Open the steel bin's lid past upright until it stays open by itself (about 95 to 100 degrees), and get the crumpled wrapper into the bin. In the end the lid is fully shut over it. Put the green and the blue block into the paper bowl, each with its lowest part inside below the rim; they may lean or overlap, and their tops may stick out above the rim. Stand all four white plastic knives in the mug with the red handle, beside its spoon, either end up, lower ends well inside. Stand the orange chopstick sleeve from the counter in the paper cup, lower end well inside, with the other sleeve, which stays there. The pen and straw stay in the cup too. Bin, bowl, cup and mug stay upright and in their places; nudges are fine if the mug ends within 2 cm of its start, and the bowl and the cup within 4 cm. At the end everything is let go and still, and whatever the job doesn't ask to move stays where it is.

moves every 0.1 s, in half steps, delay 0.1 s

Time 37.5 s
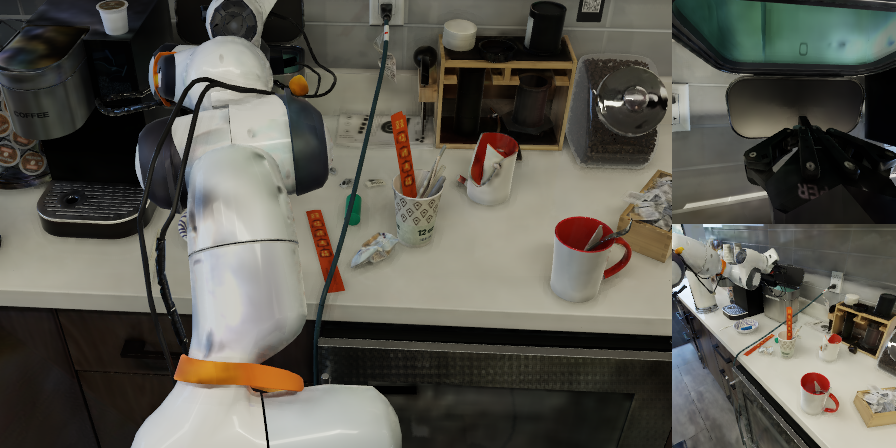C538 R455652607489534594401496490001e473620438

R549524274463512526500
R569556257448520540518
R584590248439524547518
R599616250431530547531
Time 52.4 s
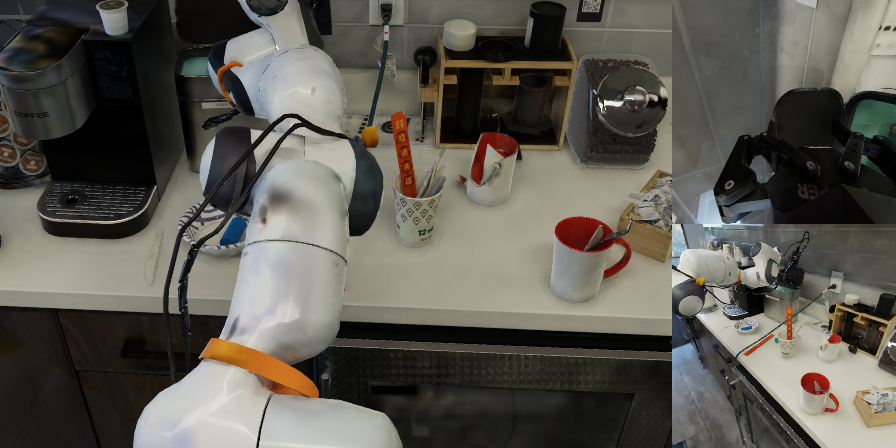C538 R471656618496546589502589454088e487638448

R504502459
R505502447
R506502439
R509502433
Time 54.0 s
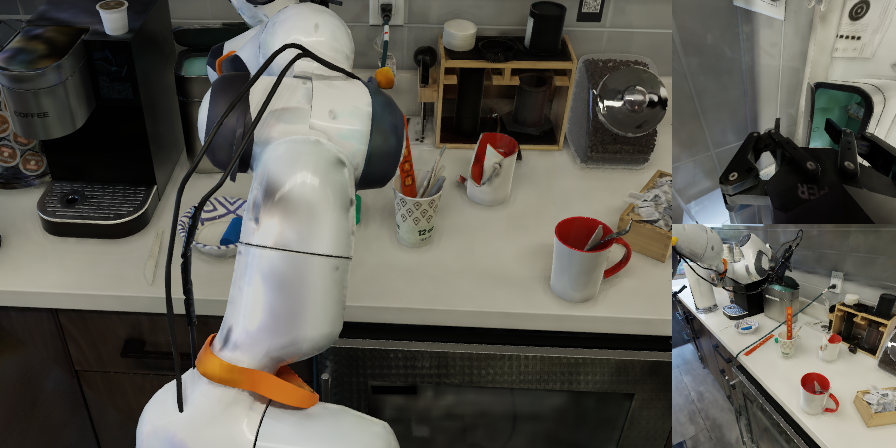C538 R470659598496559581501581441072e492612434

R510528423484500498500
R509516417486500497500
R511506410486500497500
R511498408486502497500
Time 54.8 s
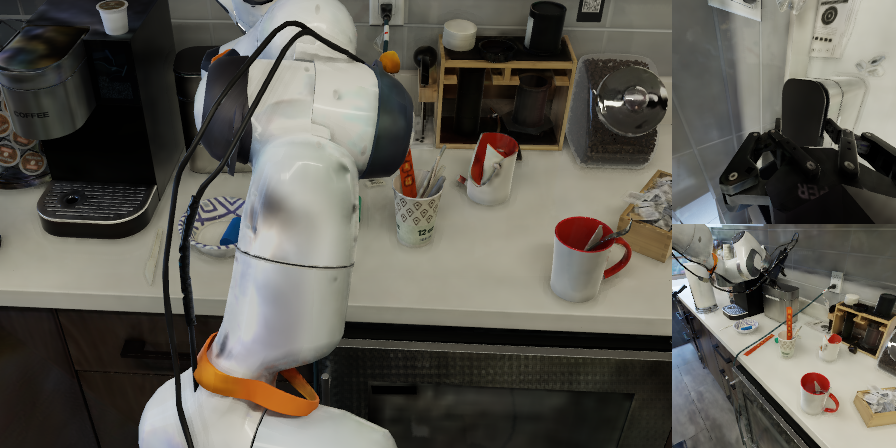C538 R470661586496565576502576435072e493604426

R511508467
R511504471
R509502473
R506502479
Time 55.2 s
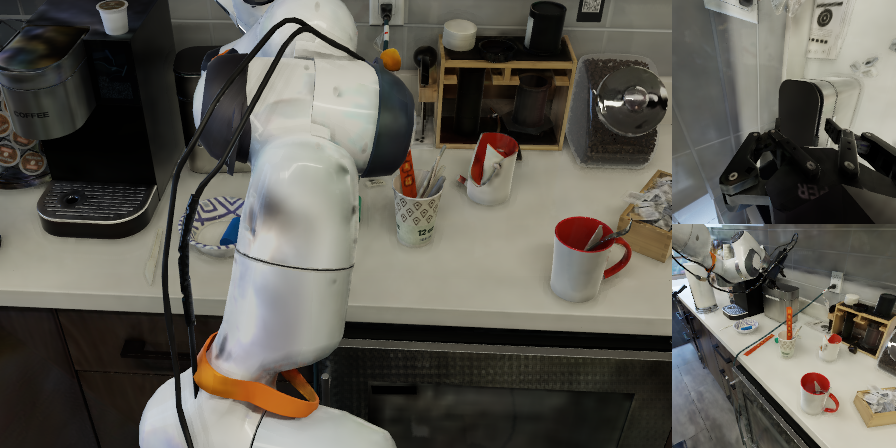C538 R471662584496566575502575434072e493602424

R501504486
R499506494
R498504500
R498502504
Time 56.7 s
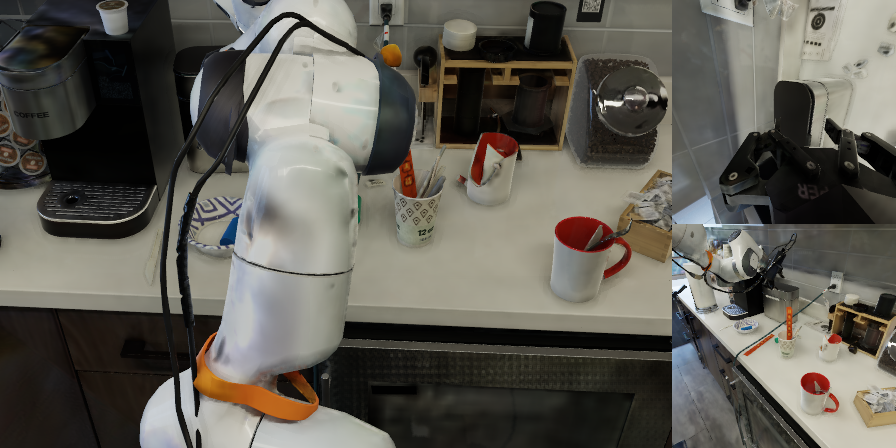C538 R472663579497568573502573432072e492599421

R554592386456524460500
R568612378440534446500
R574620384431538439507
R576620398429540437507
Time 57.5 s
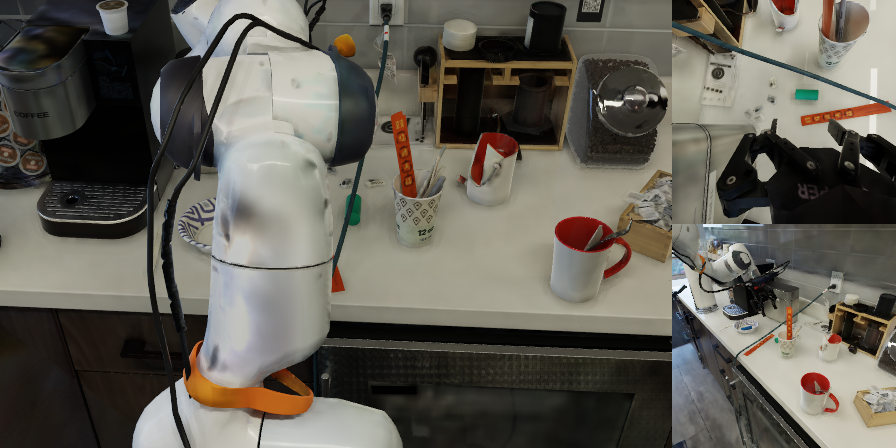C538 R489697545550586508498510401080e483603426

R561592510475514472500
R554566516488508481500
R539530524497502486500
R527502523503500490500
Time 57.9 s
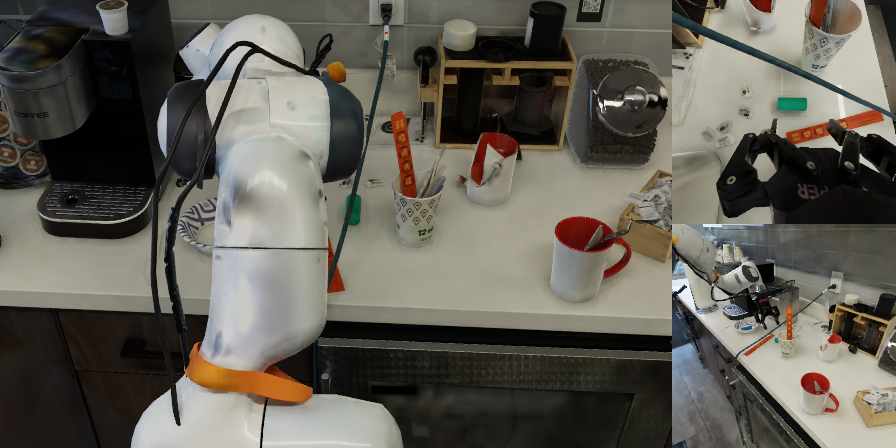C538 R496712543557582494492498400080e481614436

R516488522503498490500
R512486521503498492500
R512488519503498492500
R512492517503498492500
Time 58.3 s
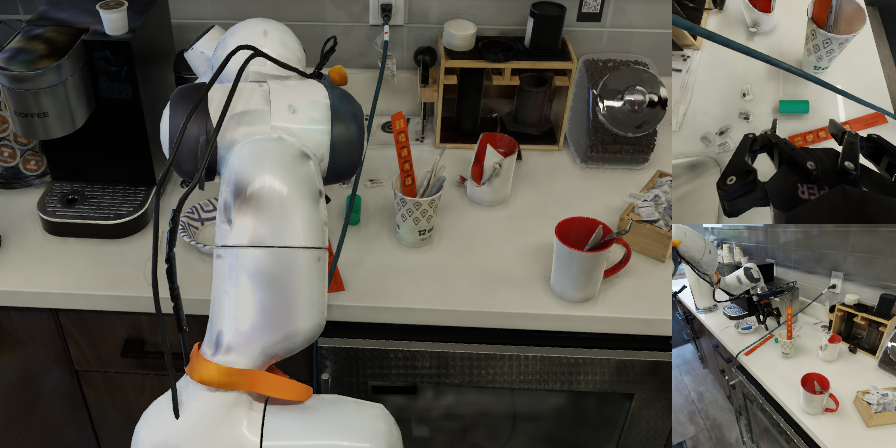C538 R497711544558582494492498400080e481615437

R510496515503498492500
R505500512501498494500
R503502508
R500502504
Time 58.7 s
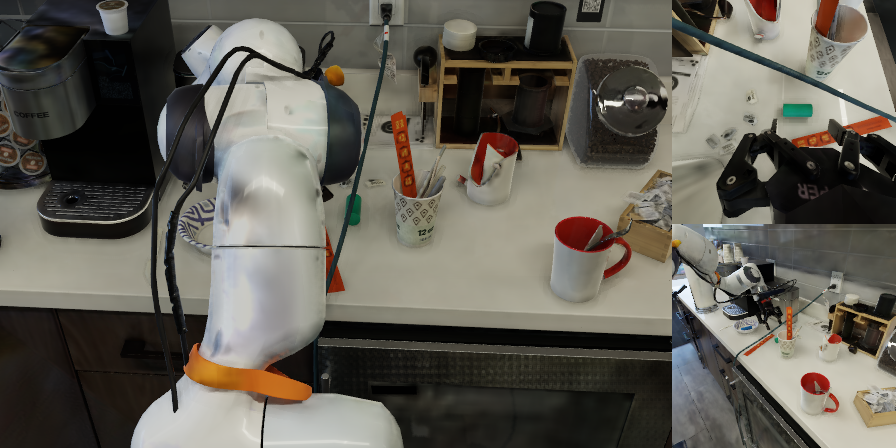C538 R498710546560580495493499400080e481616437

hold
hold
hold
hold
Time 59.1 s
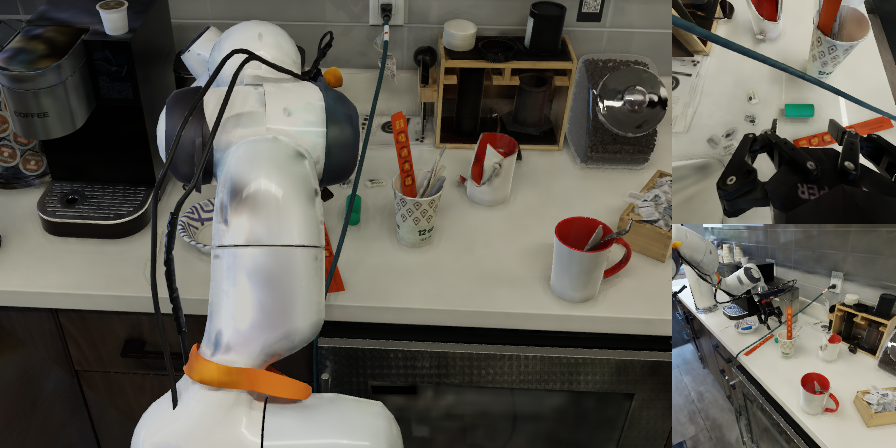C538 R498711546561579495493500400080e481617438

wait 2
R515520494
R529538493
R545558491
R553574492
R548572495
R540562496
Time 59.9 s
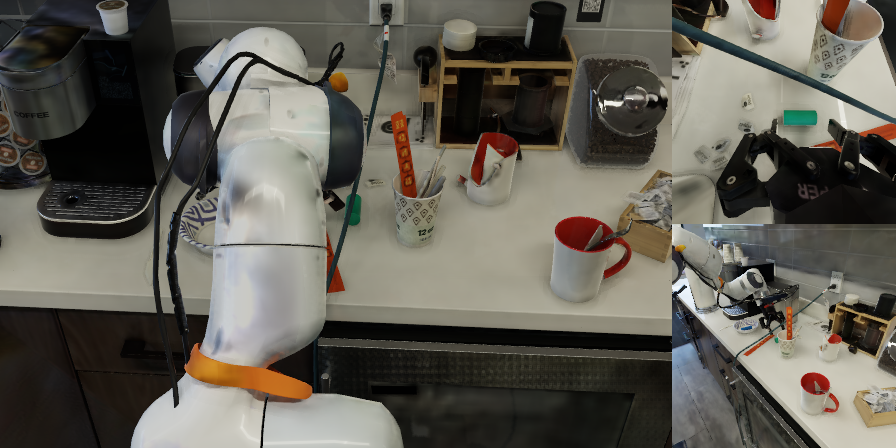C538 R506718545562578493492498400080e482619439

R522540496
R508522497504500504500
R498510498506500503460
R496506498506500503460
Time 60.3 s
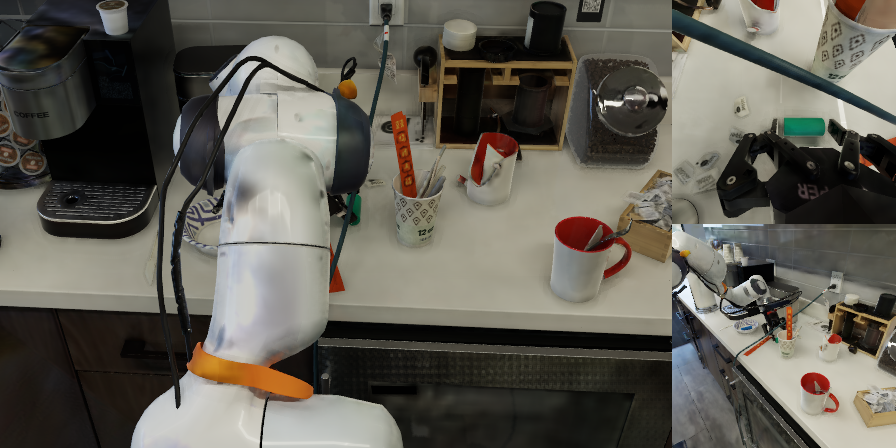C538 R509723545562578493492497400076e484620440

R496506498506500503460
R496506498504498504460
R498506496504498504460
R497506494502500504460
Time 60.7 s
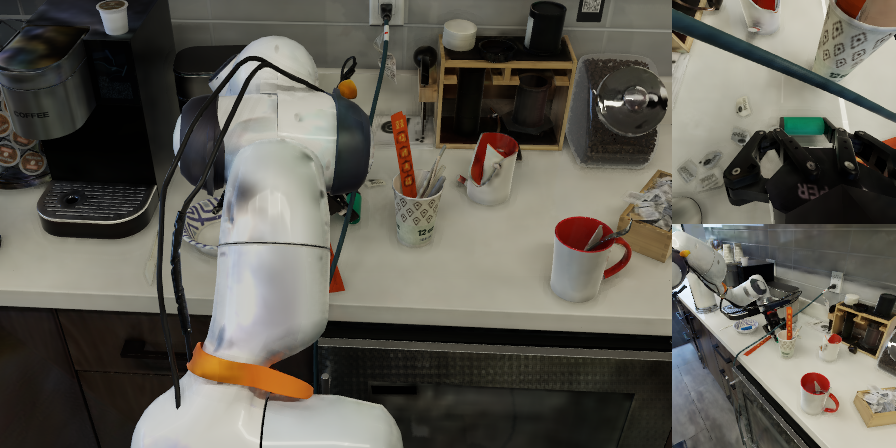C538 R508723546561579495492499400060e484620440

R499506492502500502460
R499506492
R499506492
R499508492
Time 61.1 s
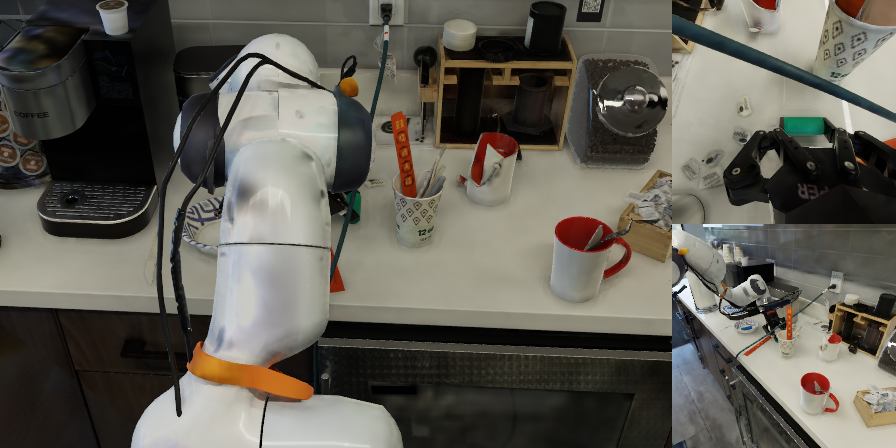C538 R508722545561579496493501400060e484619439

R499508494
R498508496
R498508496
R498506496
R498506496
R498506498
R498506498
R498506498
R498506498
R498506498
R498506498
R488486497
R478464498
R437438493503506512490
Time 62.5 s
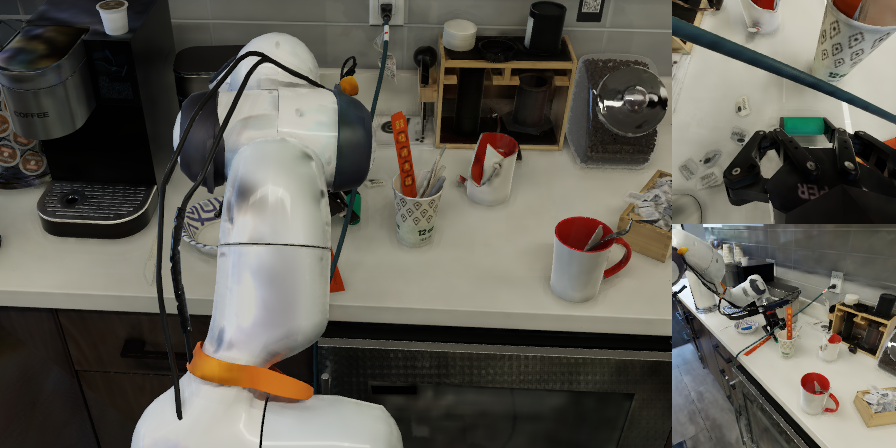C538 R508722545561579496493500400060e484618438

R398410489506512519490
R359390479512522537490
R336380469515528549490
R323388458516534557490
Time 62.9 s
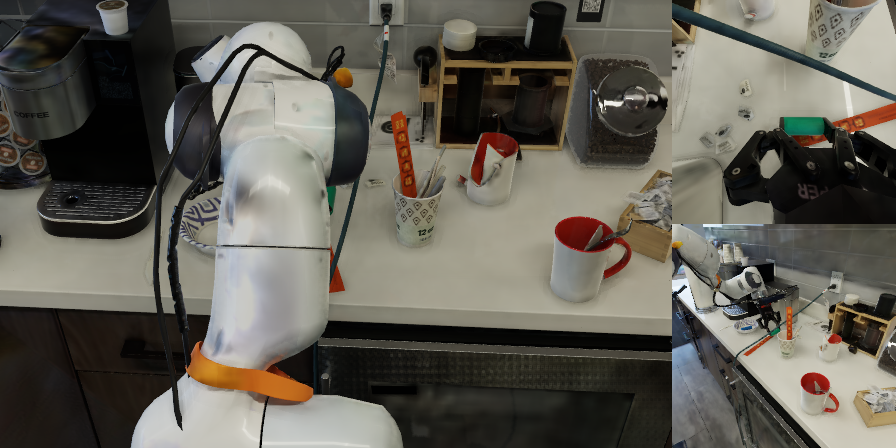C538 R490714544547588498485505401060e483612435

R322402450514536561490
R324430448512538561490
R326454448510538561490
R352498453507530550490
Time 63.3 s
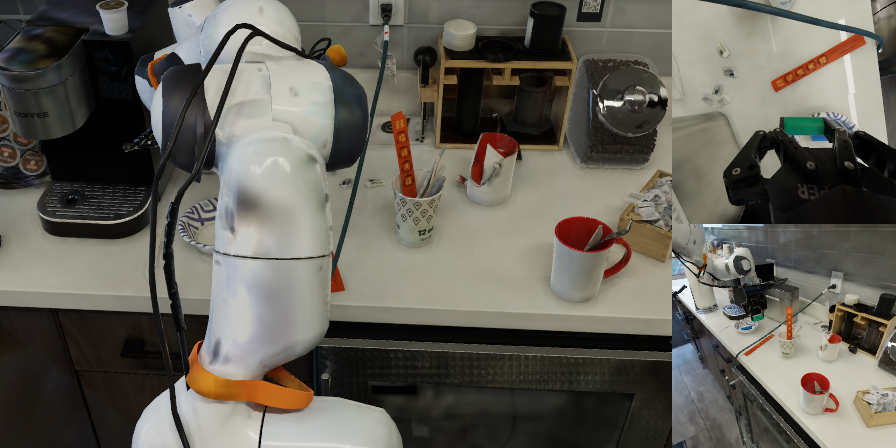C538 R462703537517598498464504407060e482604428

R375532457504524540490
R420562470502514524490
R454576483501508514490
R477568496501502508490
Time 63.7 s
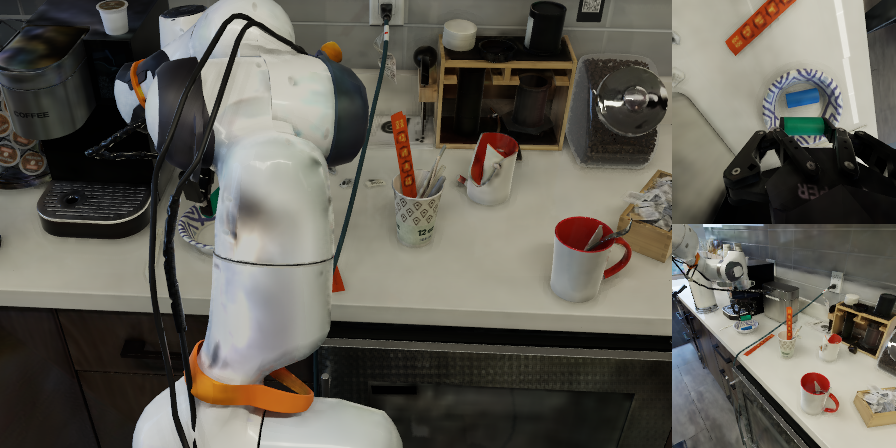C538 R447712531503600499455500411060e482602425

R487556509501500506490
R494538517
R498526522
R501510524
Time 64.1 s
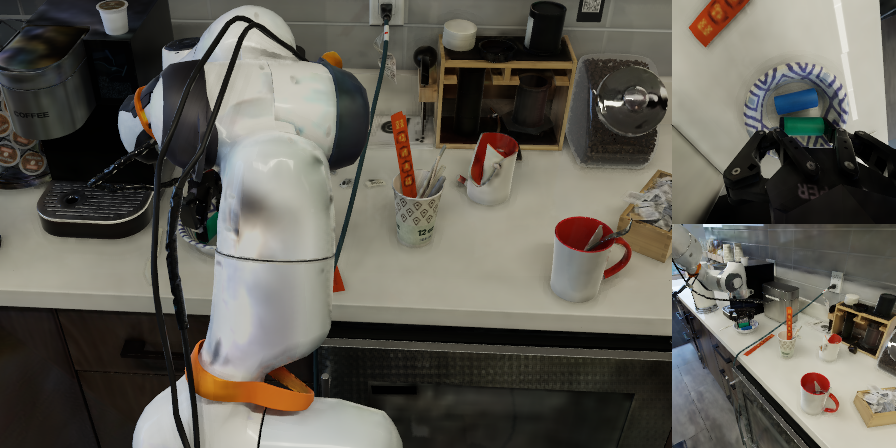C538 R445722529500600498454498411060e482604427

R501498524
R501490524502498500514
R501492524502498500511
R500492522502498500511
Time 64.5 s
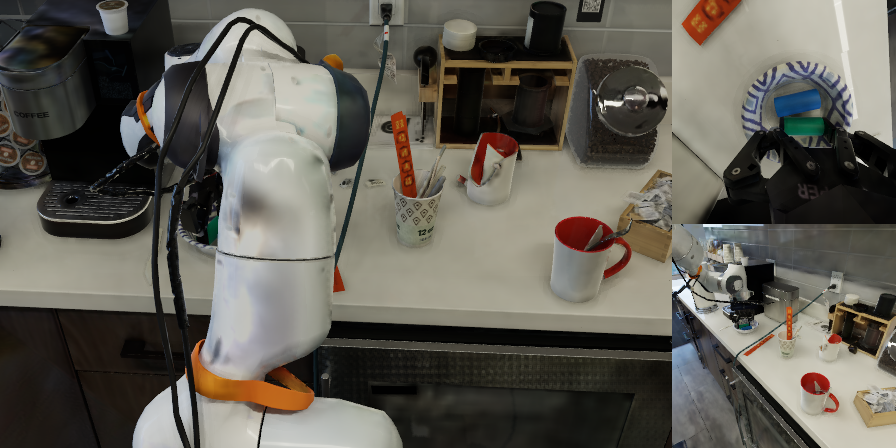C538 R445723529500600498454498411067e482605428

R498492520
R496496517
R495498509
R498500502
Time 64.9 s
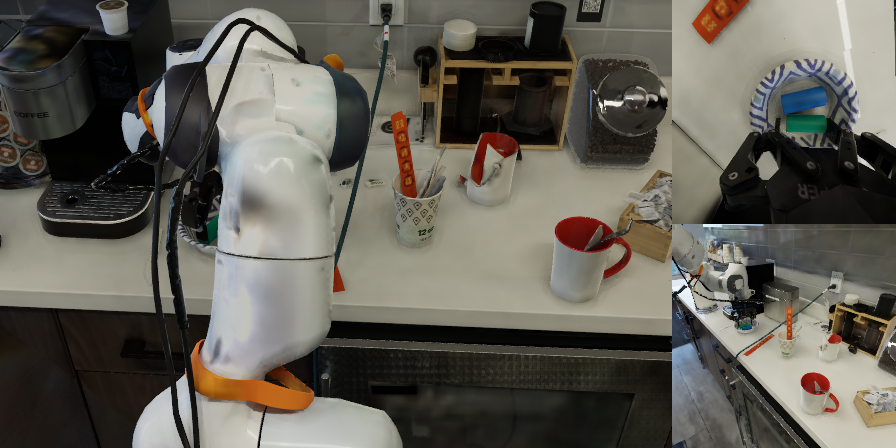C538 R445722532499600500453500412071e482605429

R500500498
R504500496
R504498496
R504498496
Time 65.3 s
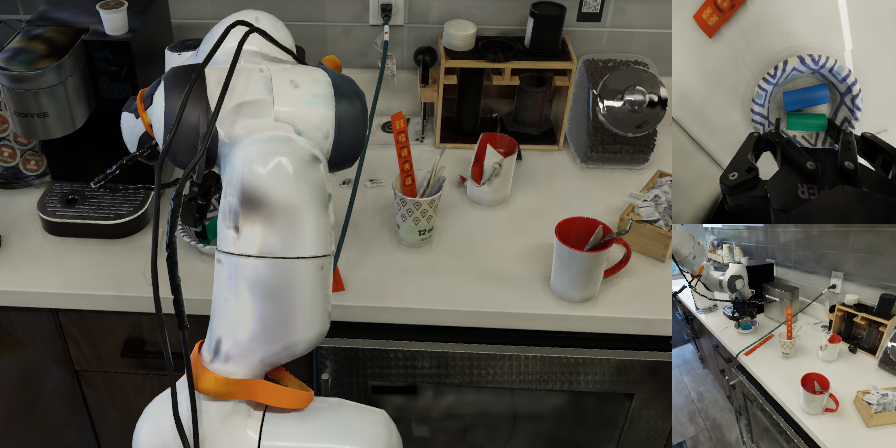C538 R445722532500600500454499411071e482606429

R502498496
hold
hold
R500478498
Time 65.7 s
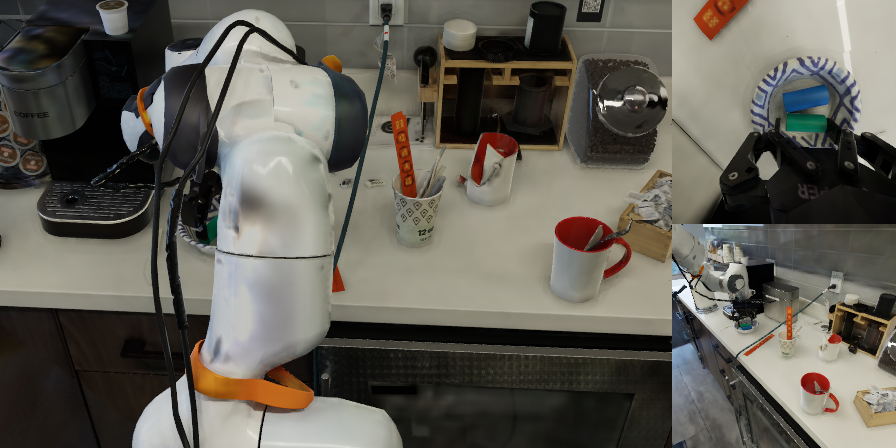C538 R445722532500600499455499411071e482605429

R500456498
R498438496
R493426491
R473430469504518502500
R454440446506534503500
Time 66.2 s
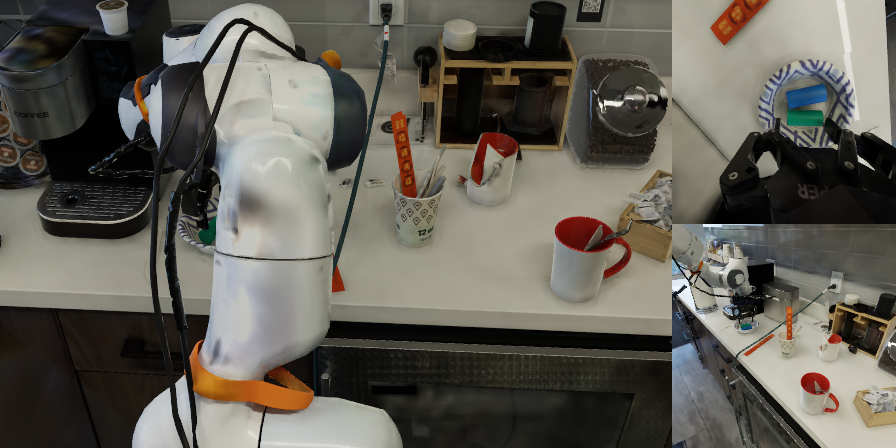C538 R445714533501600500454500411071e481603427

R438456426511562505489
R432466411513582507489
R432472407517596508482
R438474408521604510490
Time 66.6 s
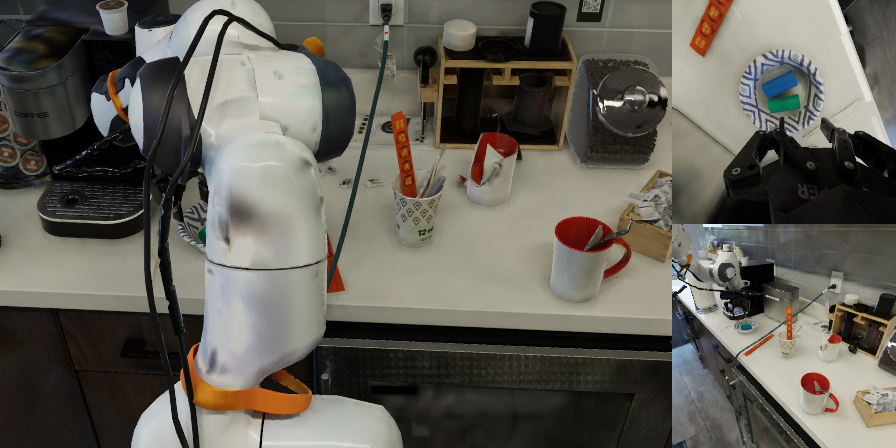C538 R434708526500600504428503431058e478598420

R444478409521606512487
R446478411522606514495
R453490418520592514500
R458500428518578514500
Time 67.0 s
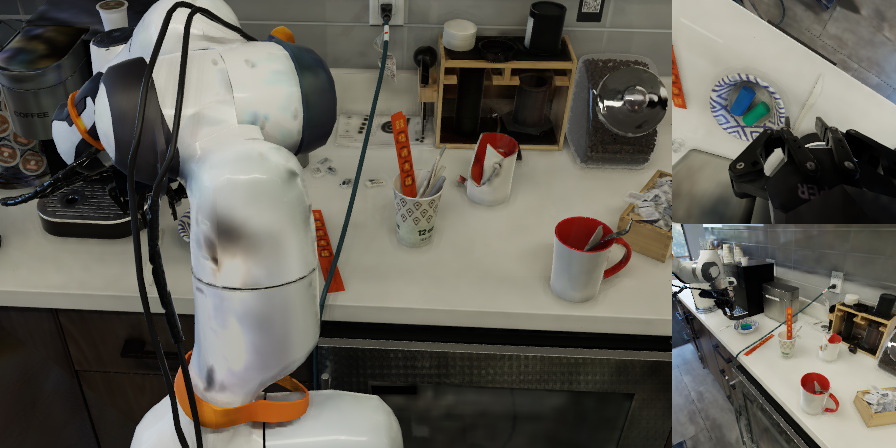C538 R423706516499599513404502474044e474592411

R478516446513554509500
R494530464511536505500
R508526479508520503500
R513518487508512503500
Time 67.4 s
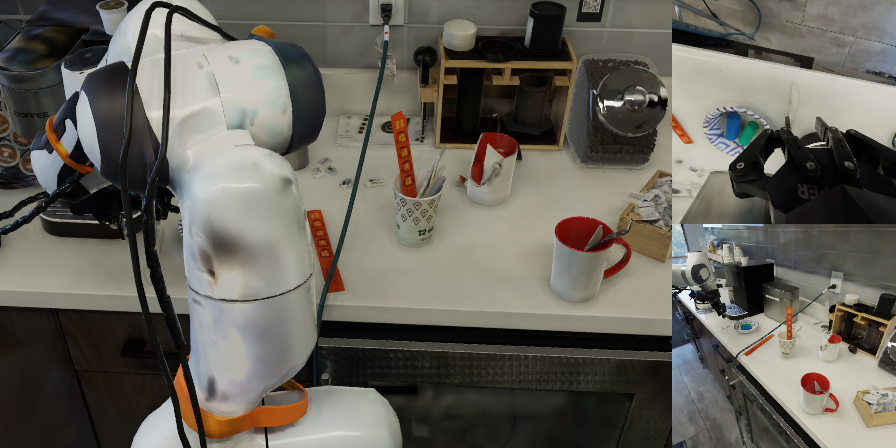C538 R419708510499599517400500494044e472590407

R511508491506508503500
R507504491506506501500
R505502491504506502500
R505502489504504502500
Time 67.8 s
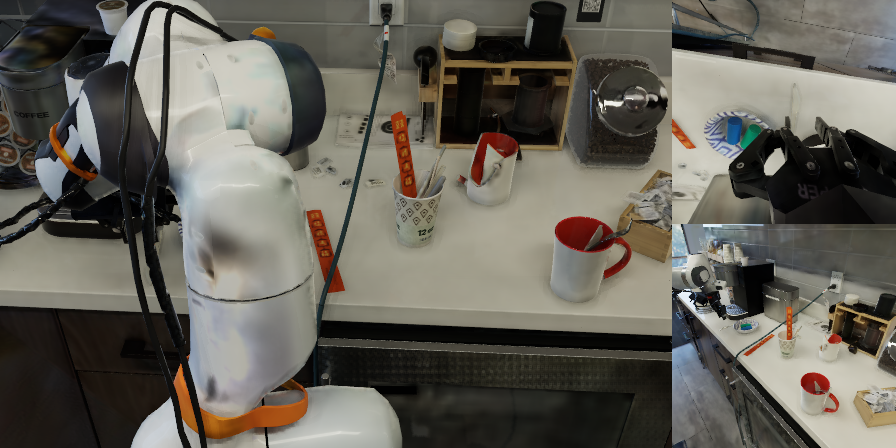C538 R420709510499598518400499496044e472590407

R505500489
R507498491
R507496493
R506494497
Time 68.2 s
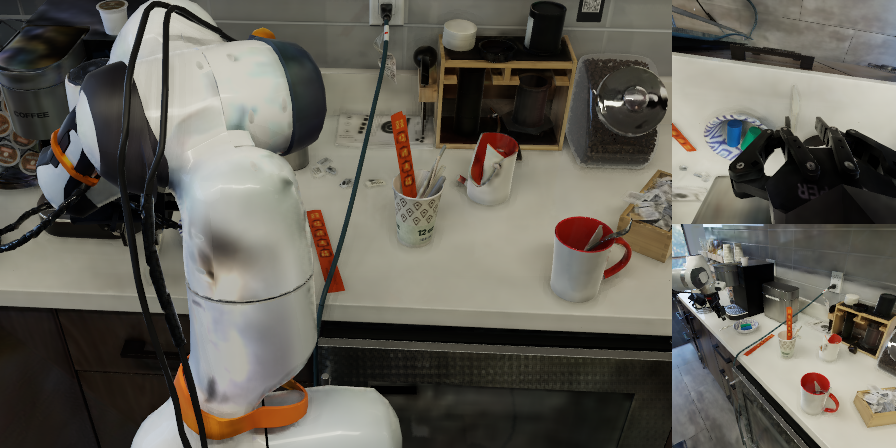C538 R420710509498598519400499497044e472590407

R504496500
hold
hold
hold
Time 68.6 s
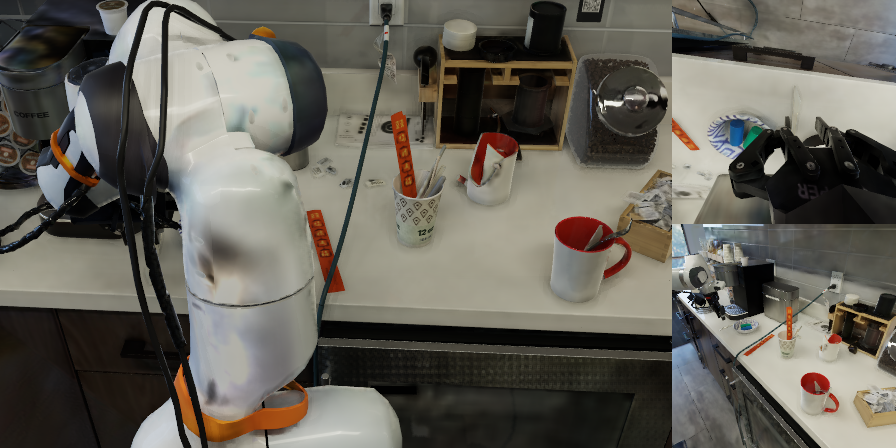C538 R421709509499598520400499498044e472590406

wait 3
R498502500
R496502500
R496502500
R496526502
R496550504500496500500
R495572507
R495586509
R497576510
R495562511
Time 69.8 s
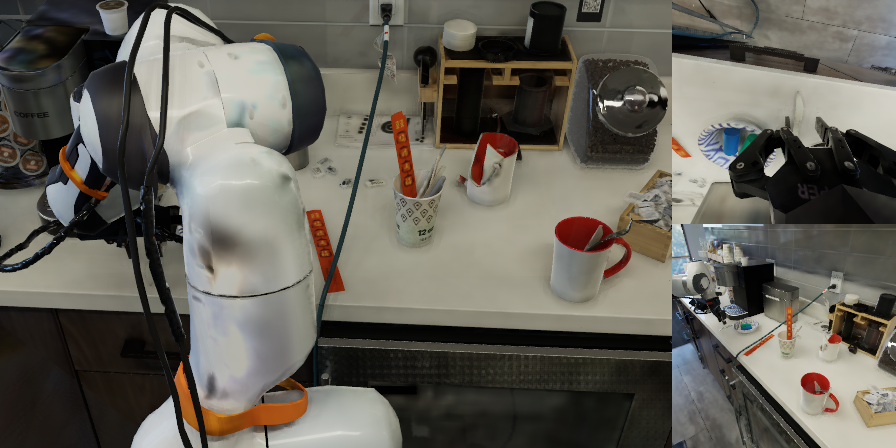C538 R421719509499598519400499495044e472592410

R495542511
R493528509
R493520509
R493516509
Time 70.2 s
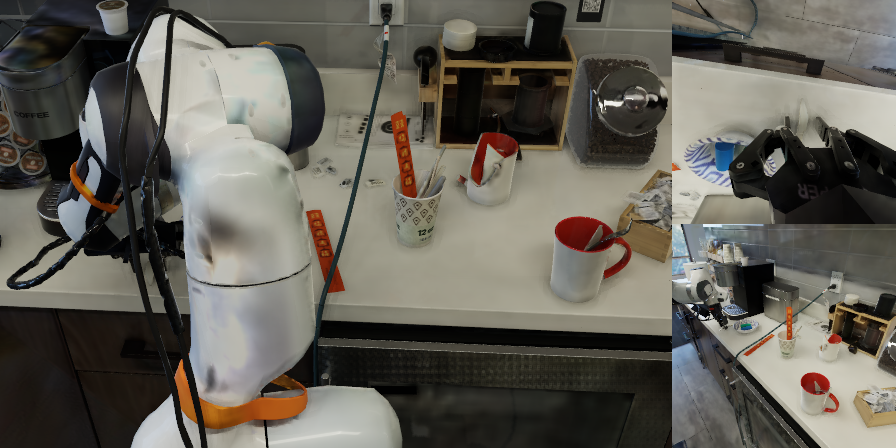C538 R421725509498598519400499495044e471594414

R493512509
R493508509
R493508509500502500460
R493508509500502500460
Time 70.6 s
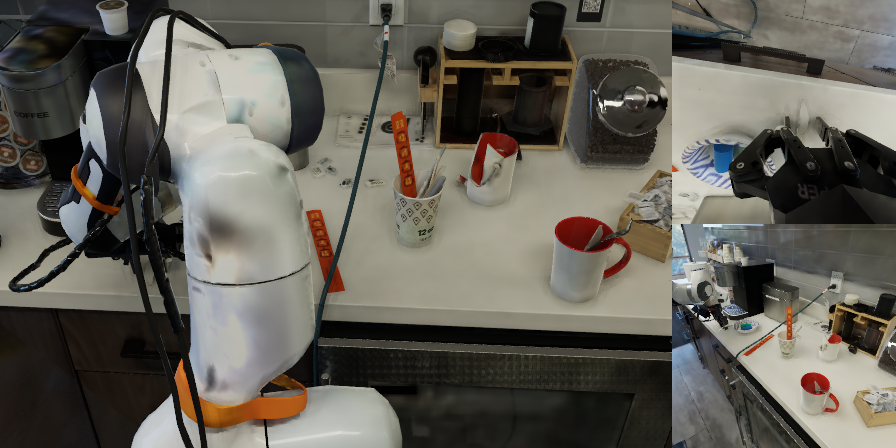C538 R421725509498598519400499495041e471594414

R495510507500500500460
R499512506500500500469
R502512504498500498478
R504510502498500498487
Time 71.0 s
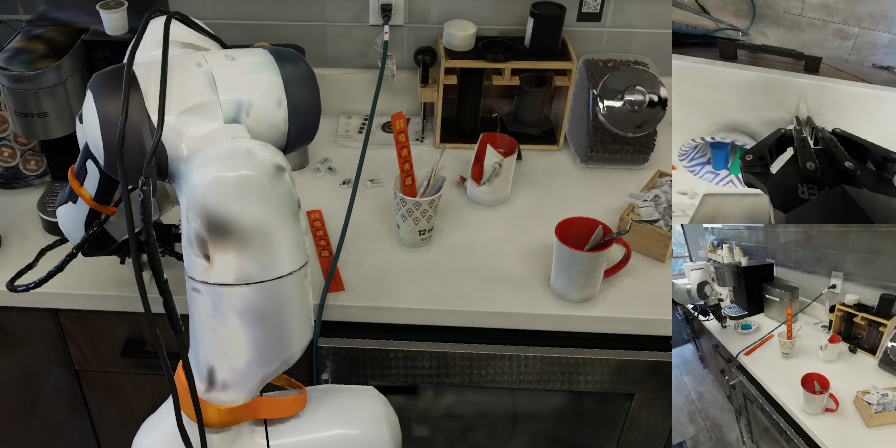C538 R419725510498598520400499495013e470595415

R504510502498500498487
R504510500498500498487
R504510500
R504510500
R504512500
R504510500
R504510498
R502510498
R502510498
R504490496
R504470496
R509432493
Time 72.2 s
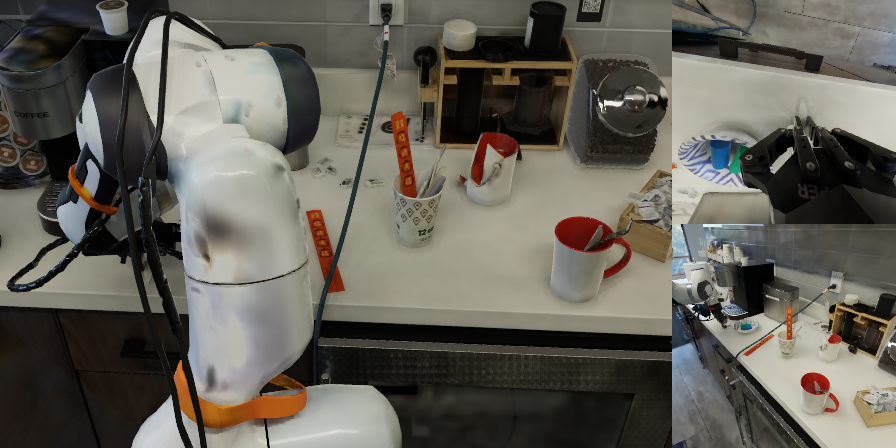C538 R420725511498598520400499495013e471594414

R515394490498498496490
R539344486495494492490
R560304478495488486490
R595292468492480479490
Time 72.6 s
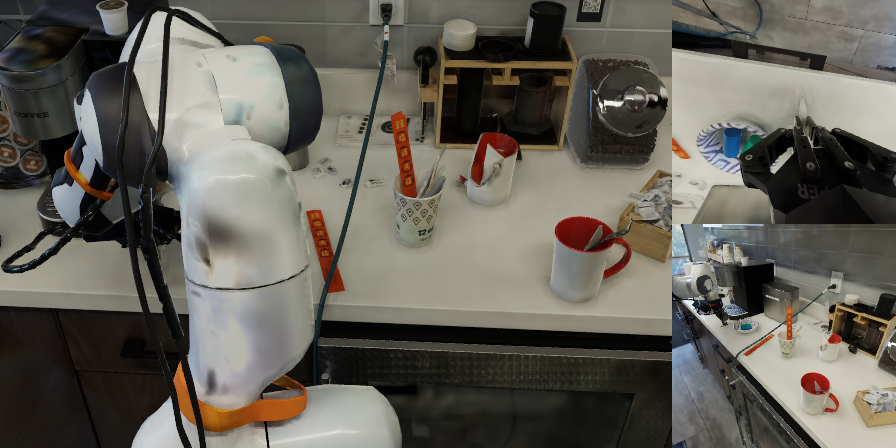C538 R425714511503598517400504495013e472591409

R618298457487472473490
R642324451480466466490
R654346450476462462490
R664368453472460461490
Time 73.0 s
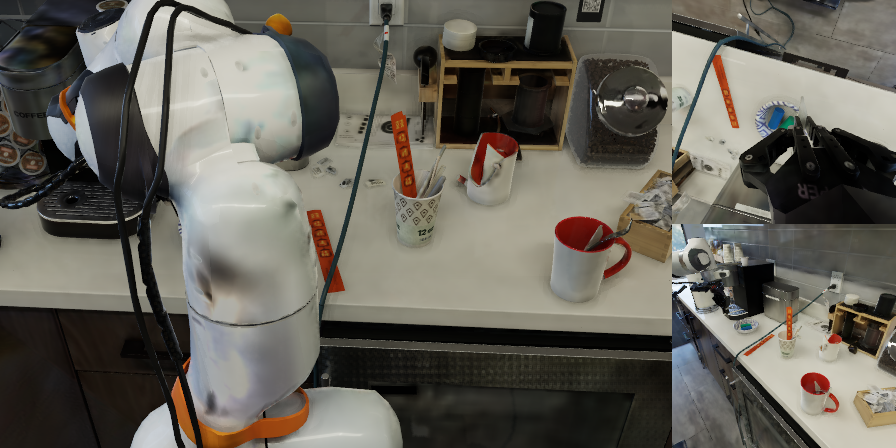C538 R445690508519598510404521481013e475585397

R673382458469458457490
R679396461467458457490
R681404461463458458490
R681412463460460460490
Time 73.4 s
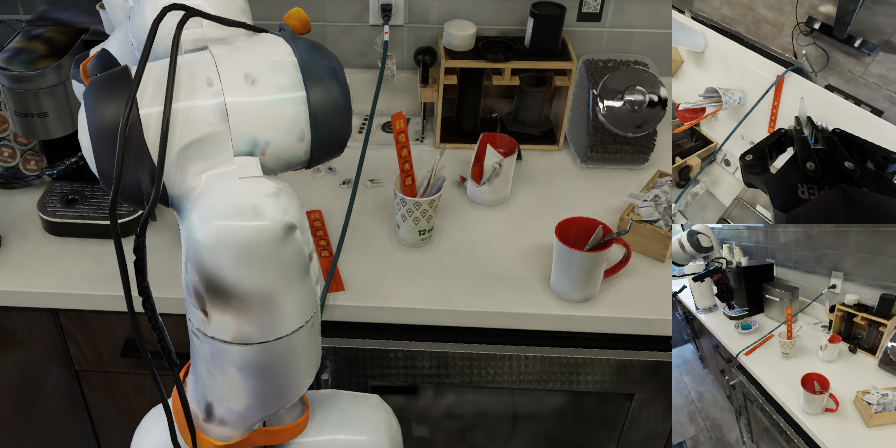C538 R473677504541591499416537460013e478584393

R681416463458462462490
R681420463456464464490
R681426465452464465490
R681432465450466467490
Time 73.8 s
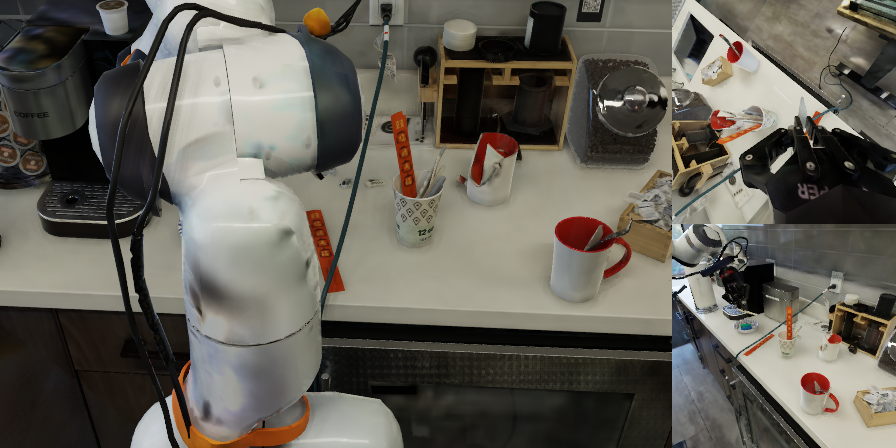C538 R503669500561578488434543438013e480584393

R682440467449468469490
R682448469445472470490
R682454471443474470490
R682462471441478472490
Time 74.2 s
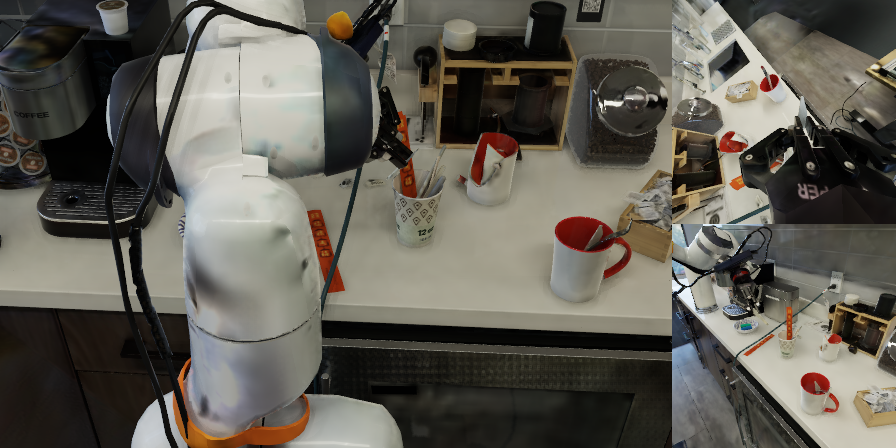C538 R533663496577560479451535420013e483584396

R680466473439480474490
R680472475441484476490
R681474477444488480490
R679482481452492485490
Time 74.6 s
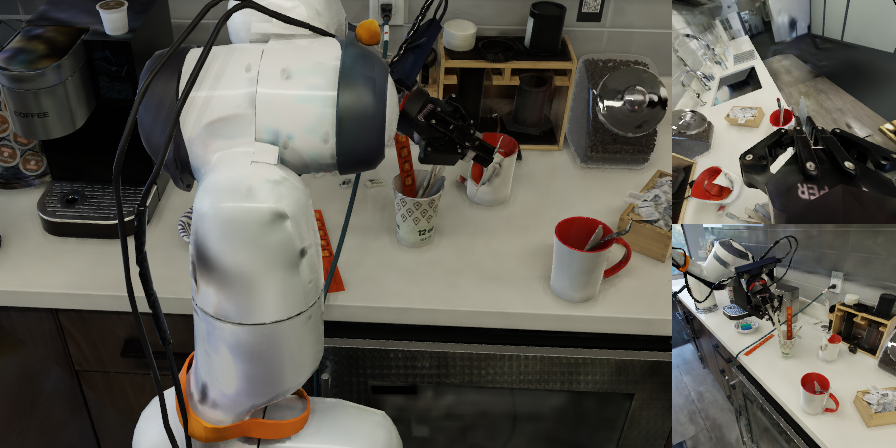C538 R563661492587538470462516409013e488587402

R679490485461494488490
R662506493473494495490
R643520499482494500490
R595528504490496505490
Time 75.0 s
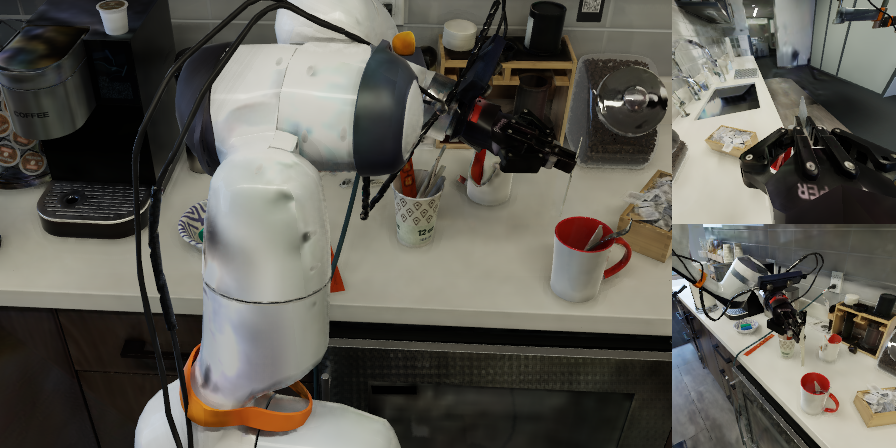C538 R590663488590525465464503407013e494591409

R555532508495496507490
R520518514499496508490
R501502514501496508490
R497490512503496508490
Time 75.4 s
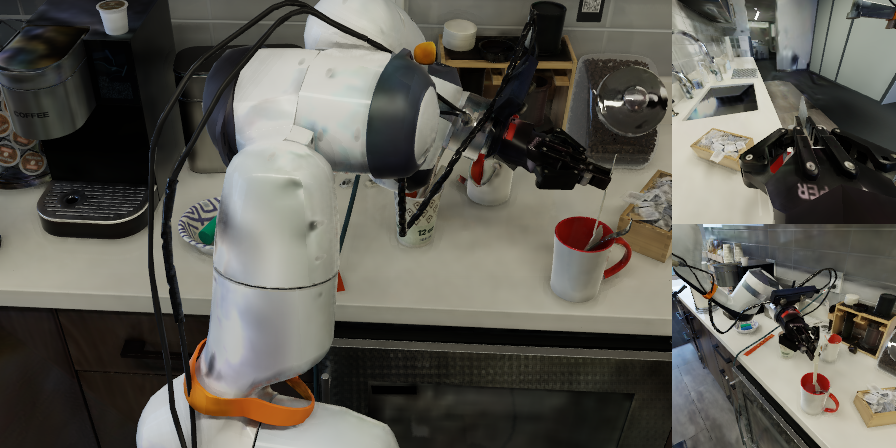C538 R597669488590524465464500407013e497594413

R495484511503496508490
R495484509503496508490
R495484507503496508490
R494486503503496506490
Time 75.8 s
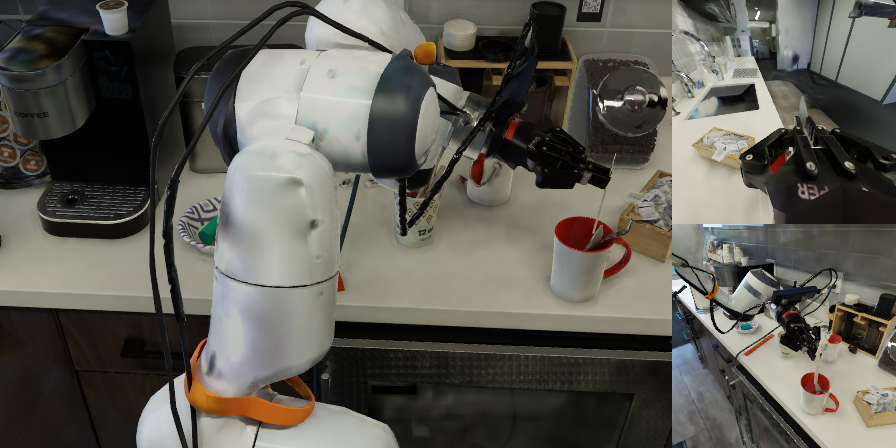C538 R598668490591524466464500407013e497594414

R494488497503498506490
R493494493
R493498491
R493506491
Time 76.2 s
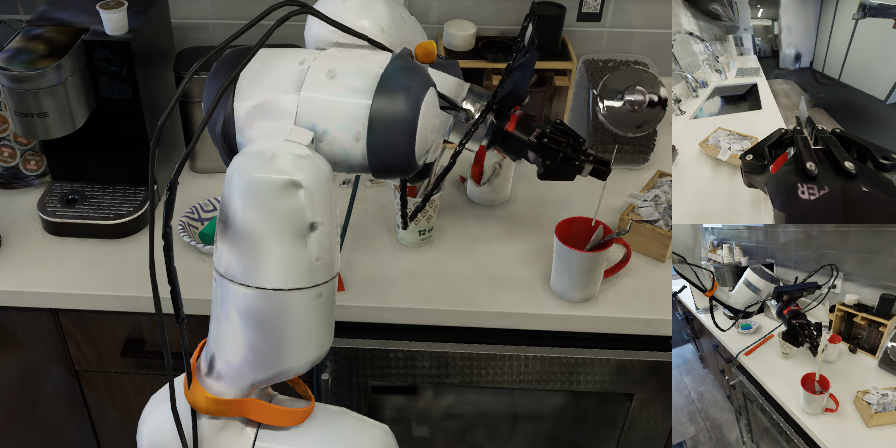C538 R598665491591526467466501406013e497594413

R493510491
R495510492
R497506494
R498502496
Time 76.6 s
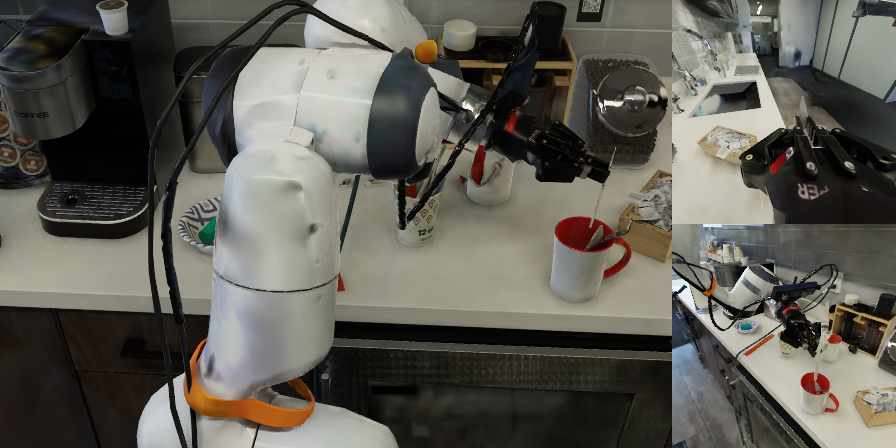C538 R597667490590527467465500406013e497593412

hold
hold
hold
hold
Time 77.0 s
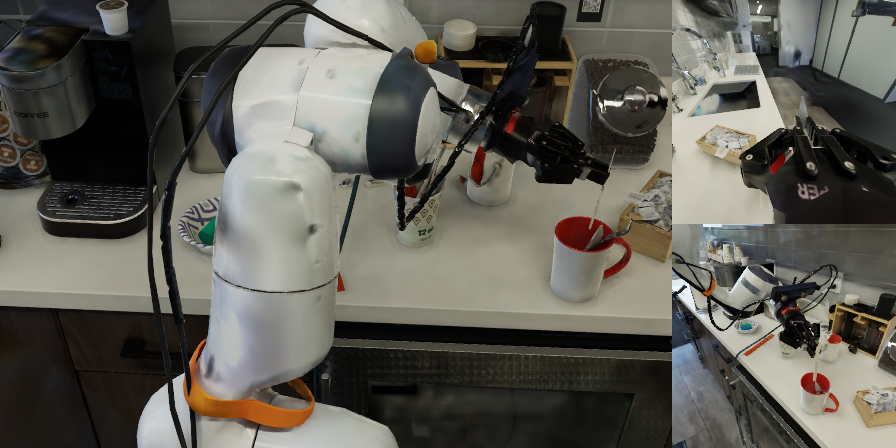C538 R597667489590527467465500406013e497593412

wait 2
R498518500
R494536499
R492558499
R494576501
R496586504
R499592508
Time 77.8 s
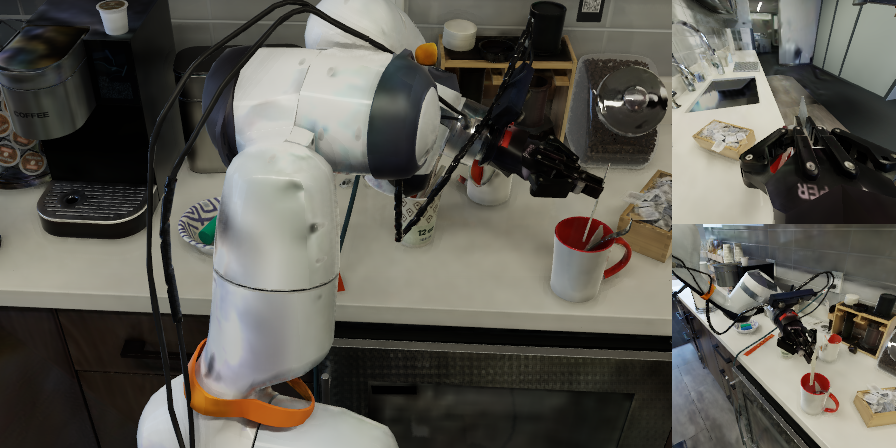C538 R595675488590528467465500406013e497594413

R501588512
R501582514
R503566514
R506552515
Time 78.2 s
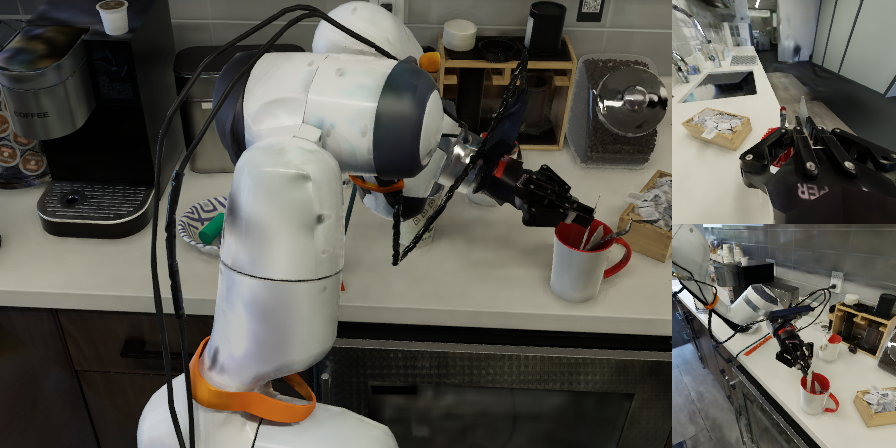C538 R594688487590529466465500406013e499597418

R508532515
R508516517499500494490
R510504519499498494519
R510500519499498494519
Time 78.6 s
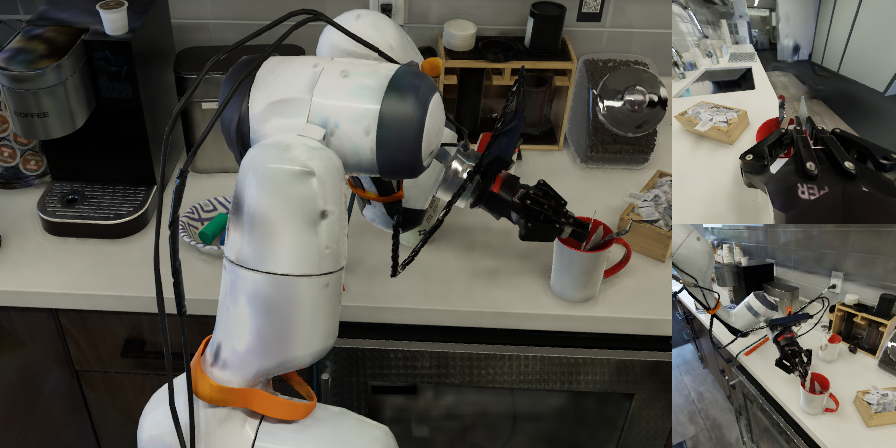C538 R594692487589529466464500407013e499599420

R510500519499498494519
R510500519499498494510
R510500519499498494500
R508500515
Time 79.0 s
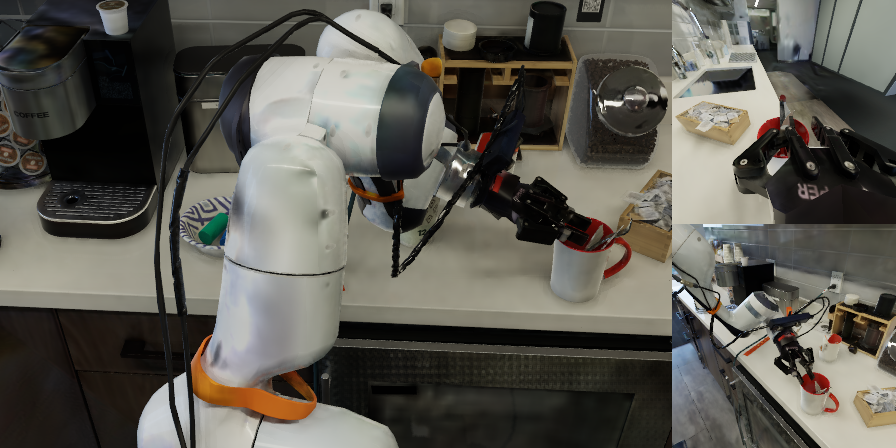C538 R594692488590529466465500406033e499600420

R505500510
R504498504
R502494498
R502492496
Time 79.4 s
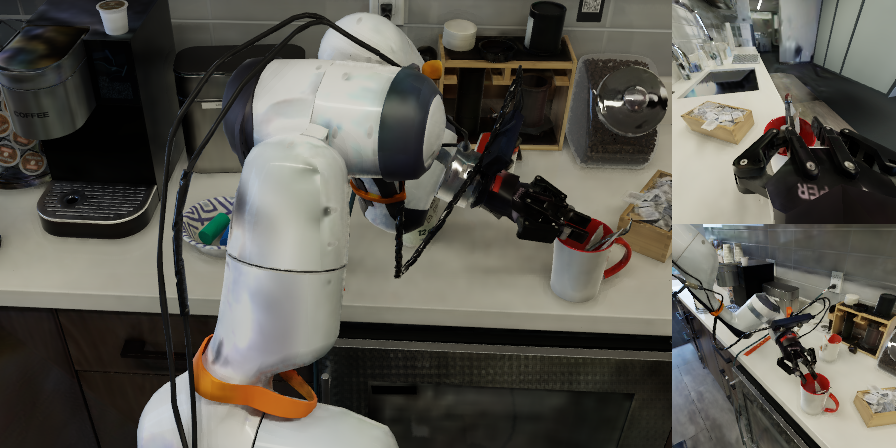C538 R595693490590528467466501406033e500601422

R499492494
R499494494
R498496496
R498498496
